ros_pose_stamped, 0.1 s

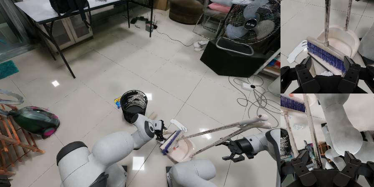R 104 -431 392, -14 88 -45, -96 -1 28, 78. L 251 -133 261, -5 -72 -69, -98 16 -10, 68. Camera -75 77 1173, 62 -1 -78, 1 -100 2
right_pose: {position: {x: 0.1036, y: -0.4314, z: 0.3918}, orientation: {x: -0.554, y: 0.648, z: 0.447, w: 0.271}}
right_gripper: {position: 0.0778}
left_pose: {position: {x: 0.2513, y: -0.1332, z: 0.2610}, orientation: {x: 0.582, y: -0.711, z: 0.288, w: 0.268}}
left_gripper: {position: 0.0684}

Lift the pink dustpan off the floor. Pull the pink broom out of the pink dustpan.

right_pose: {position: {x: 0.1169, y: -0.4240, z: 0.3464}, orientation: {x: -0.597, y: 0.579, z: 0.475, w: 0.288}}
right_gripper: {position: 0.0773}
left_pose: {position: {x: 0.2498, y: -0.1615, z: 0.2524}, orientation: {x: 0.570, y: -0.708, z: 0.307, w: 0.280}}
